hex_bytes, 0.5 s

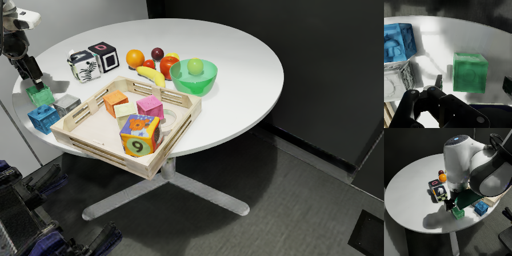R -483 404 654, -1 100 0, -77 0 63, 84. Camera 475, -1 67 74, 100 2 0

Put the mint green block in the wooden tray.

7FE7FF91880780880A000
